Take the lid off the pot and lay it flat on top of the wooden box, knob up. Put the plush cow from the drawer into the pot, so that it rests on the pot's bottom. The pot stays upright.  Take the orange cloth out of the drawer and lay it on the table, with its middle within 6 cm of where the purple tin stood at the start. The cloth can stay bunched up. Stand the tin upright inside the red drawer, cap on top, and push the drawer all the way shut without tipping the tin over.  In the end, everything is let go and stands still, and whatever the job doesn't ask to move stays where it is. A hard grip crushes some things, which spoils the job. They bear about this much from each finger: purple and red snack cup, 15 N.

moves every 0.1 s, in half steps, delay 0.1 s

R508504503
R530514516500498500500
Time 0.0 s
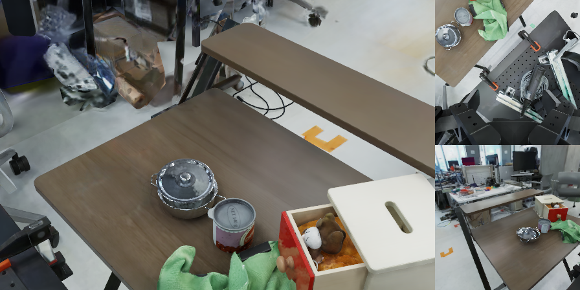C540 R459551337497600501495500400085

R561532532500494500500
R590556552500490500500
R612580568500488500500
R625606584500488498500
R627632597498486498500
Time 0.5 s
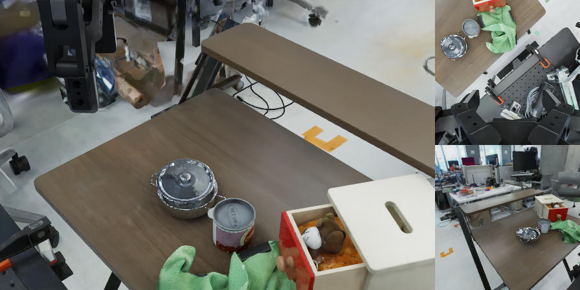C540 R477562347498600501501501400085

R620658604498484498500
R607680608498484500500
R588694606500484500500
R566702601500484500500
R545698590500486498500
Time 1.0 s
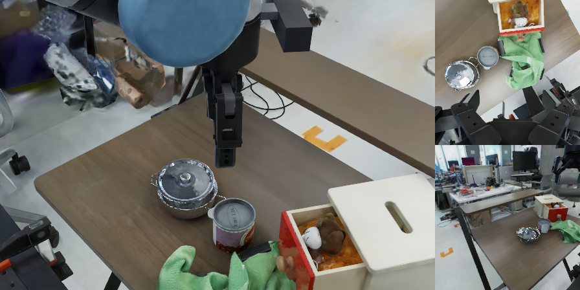C540 R502600370499600500513500401085

R525686578500488500500
R510660562500490500500
R500624544498490500500
R497578526498494500500
R495536511
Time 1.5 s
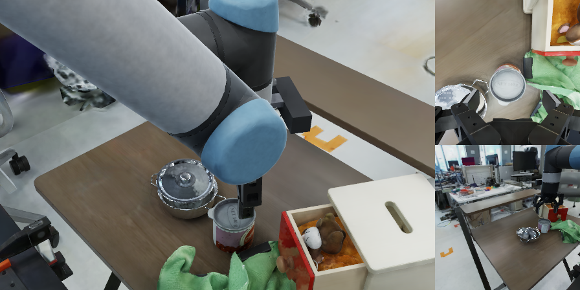C540 R507635385500600500521500402085

R496512501
R496504500
R496504500
R496504500
R496504500
R496504500
R496504500
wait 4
R498508500
R498514498
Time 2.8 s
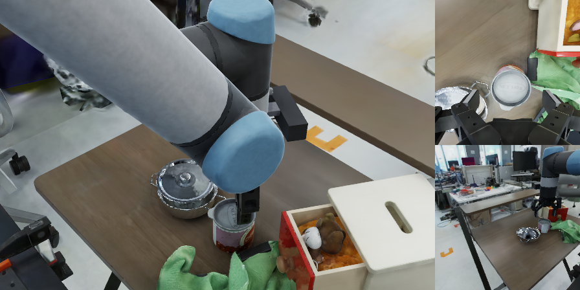C540 R506639386500600500522500402085

R496520498
R496520498
R498522498
R500522500
R500518500
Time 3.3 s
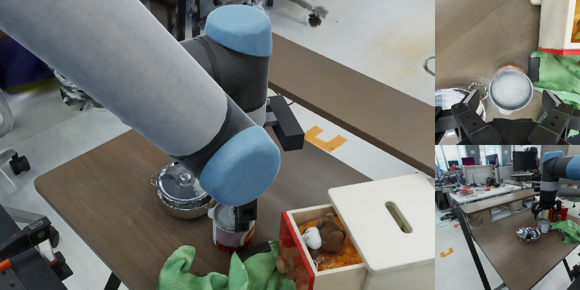C540 R506643386500600500522500402085

R500514500
R502506498500500500478
R502502500500500500478
R502500500500500500481
R502500500500500500495
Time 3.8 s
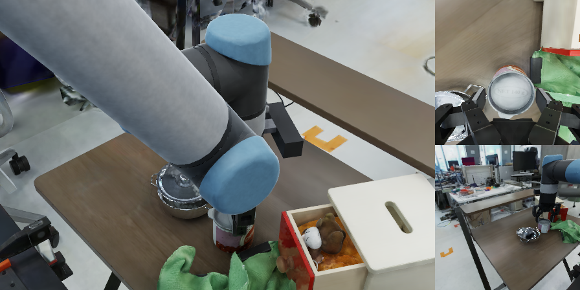C540 R506645386500600499522499402066

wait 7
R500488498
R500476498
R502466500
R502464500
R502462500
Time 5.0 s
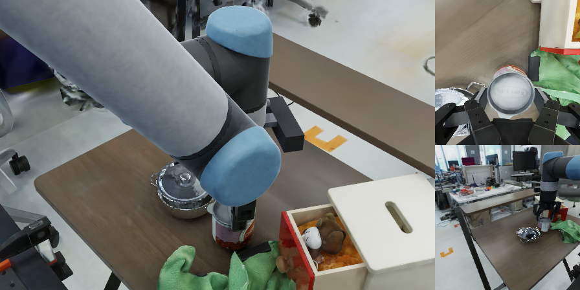C540 R506642386499600499522499402063

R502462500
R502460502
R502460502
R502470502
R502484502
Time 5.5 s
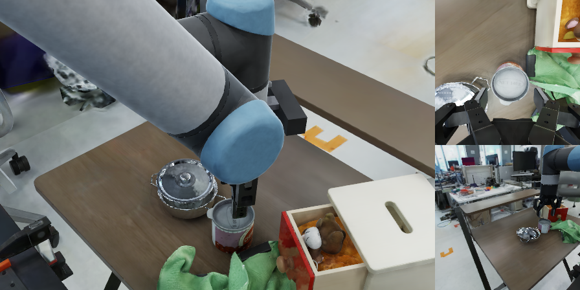C540 R505635386499600499522499402063

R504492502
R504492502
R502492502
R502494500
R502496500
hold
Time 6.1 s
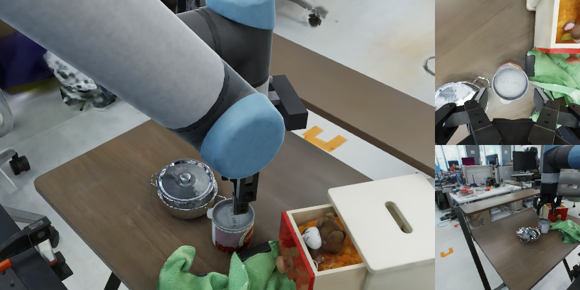C540 R506634386499600499522499402063

hold
R500508500502500498522
R498516500502500500522
R498520500500500500520
R496522498498500502508
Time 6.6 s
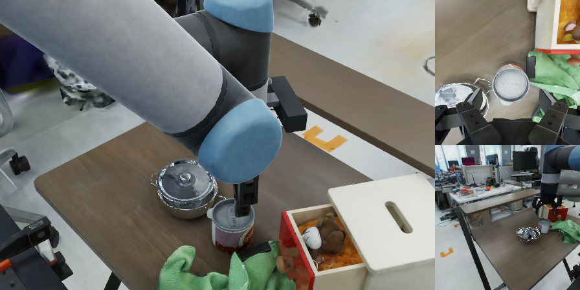C540 R506635386500600500522500402081

R498522498
R498524500
R498522500
R496520500
R496518500
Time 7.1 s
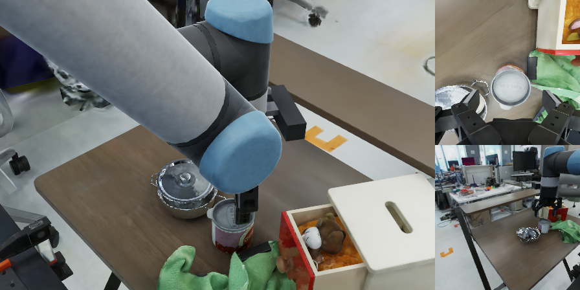C540 R506638386500600500522500402085

R496518498
R496520498
R496518498
R496518498
R496514498
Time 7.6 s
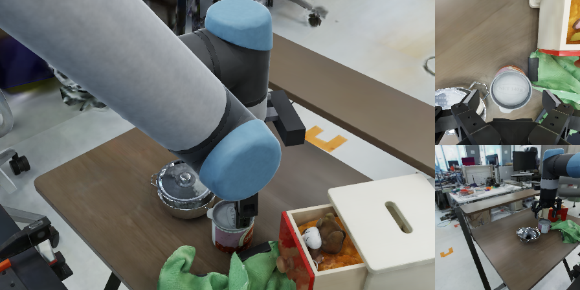C540 R506640386500600500522500402085

R496514498
R496514498
R496516498
R496514498
R494514497
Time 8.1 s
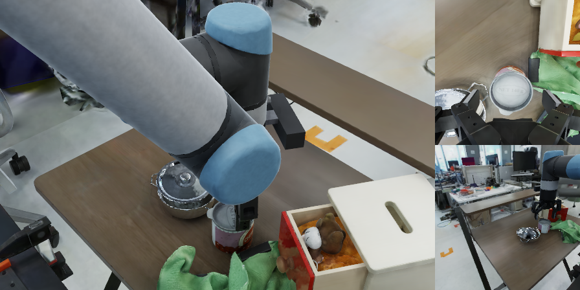C540 R506642386500600500522500402085

R494514497
R496516498
R496514498
R496514500
R496512500
